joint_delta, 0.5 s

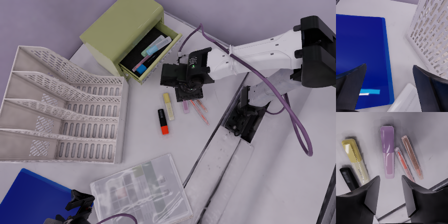R joints 24 83 50 -53 13 72, 217 -213 64, 15 -18 -97, -74 -67 0, 41. L joints 4 86 12 63 2 -7, 359 320 96, 98 2 -19, 5 -99 12, 87. Camera 150 21 736, 14 -21 -97, -85 -53 -1

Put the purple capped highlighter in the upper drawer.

R498526493535502497500
